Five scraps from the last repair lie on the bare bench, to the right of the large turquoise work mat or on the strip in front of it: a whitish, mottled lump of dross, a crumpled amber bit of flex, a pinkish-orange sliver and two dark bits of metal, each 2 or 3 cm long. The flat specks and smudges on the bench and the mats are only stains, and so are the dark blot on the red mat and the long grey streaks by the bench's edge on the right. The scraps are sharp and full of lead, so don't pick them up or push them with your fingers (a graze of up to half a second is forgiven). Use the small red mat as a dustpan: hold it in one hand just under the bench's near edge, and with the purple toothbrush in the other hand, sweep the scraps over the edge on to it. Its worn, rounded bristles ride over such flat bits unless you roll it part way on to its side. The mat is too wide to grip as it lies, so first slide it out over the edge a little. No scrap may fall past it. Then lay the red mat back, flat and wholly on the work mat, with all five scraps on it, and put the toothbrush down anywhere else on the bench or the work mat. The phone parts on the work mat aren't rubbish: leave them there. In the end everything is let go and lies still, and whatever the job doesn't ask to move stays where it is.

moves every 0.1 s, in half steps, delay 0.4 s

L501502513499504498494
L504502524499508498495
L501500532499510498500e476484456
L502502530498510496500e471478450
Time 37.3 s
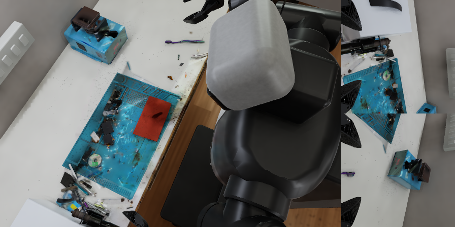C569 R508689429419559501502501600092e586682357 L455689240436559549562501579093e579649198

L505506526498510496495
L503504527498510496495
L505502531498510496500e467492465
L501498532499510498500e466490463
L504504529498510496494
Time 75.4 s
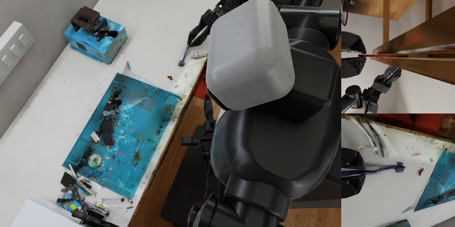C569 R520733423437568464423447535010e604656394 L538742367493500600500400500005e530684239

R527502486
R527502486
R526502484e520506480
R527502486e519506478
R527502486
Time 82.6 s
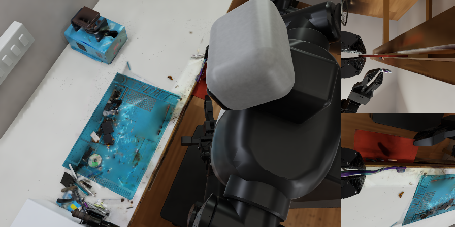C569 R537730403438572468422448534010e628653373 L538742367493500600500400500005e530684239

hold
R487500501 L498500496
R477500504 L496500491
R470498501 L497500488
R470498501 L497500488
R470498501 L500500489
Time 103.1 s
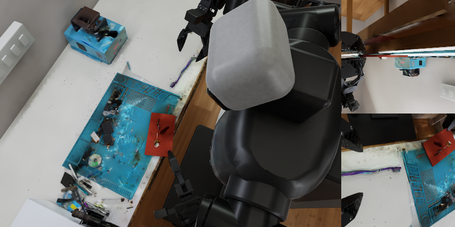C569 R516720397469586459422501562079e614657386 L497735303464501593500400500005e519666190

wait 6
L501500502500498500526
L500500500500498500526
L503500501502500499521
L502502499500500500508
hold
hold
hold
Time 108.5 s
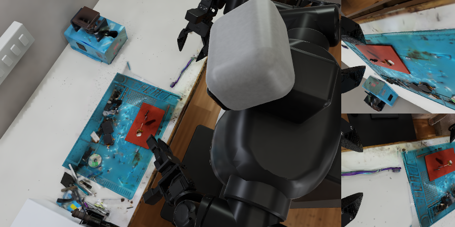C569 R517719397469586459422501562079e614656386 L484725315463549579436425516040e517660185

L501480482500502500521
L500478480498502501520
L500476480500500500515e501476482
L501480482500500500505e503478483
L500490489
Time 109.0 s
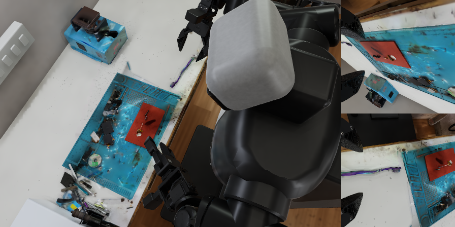C569 R517719397469586459422501562079e614656386 L484719311463550579435426516062e515655181

L498498496
hold
hold
hold
hold
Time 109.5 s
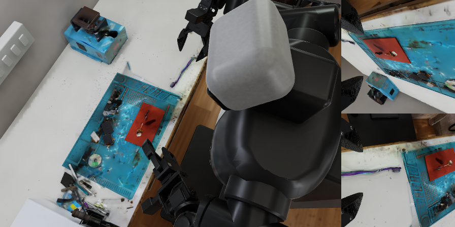C569 R517719397469586459422501562079e614656386 L484715307464549579435426517079e515651177

hold
hold
hold
hold
hold
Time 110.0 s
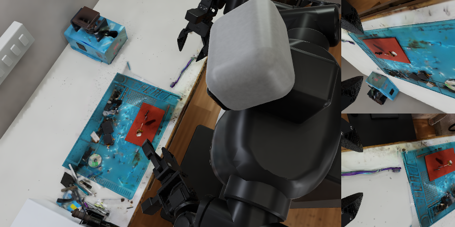C569 R517719397469586459422501562079e614656386 L484715307464550579435426517079e515650177

hold
hold
hold
hold
hold
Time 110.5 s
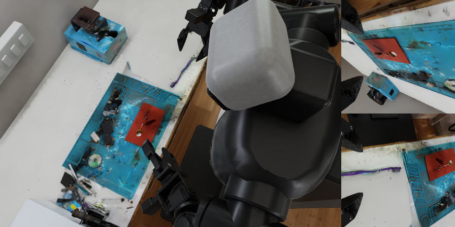C569 R517719397469586459422501562079e614656386 L484715307464550579435426517079e515650177

done
